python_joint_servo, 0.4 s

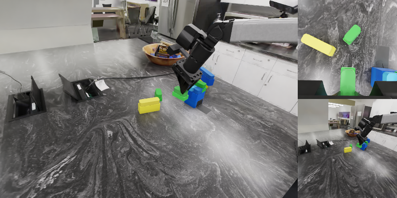R joints 5 119 111 -57 8 15, 463 26 125, 43 -10 -90, -21 -98 1, 23. Camera 298 563 454, 43 -69 -58, -83 -56 5
arm.servo_j([0.082, 2.070, 1.930, -0.989, 0.138, 0.258])
arm.gripper.move(0.023)

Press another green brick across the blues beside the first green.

arm.servo_j([-0.021, 1.958, 1.888, -1.028, 0.112, 0.205])
arm.gripper.move(0.000)
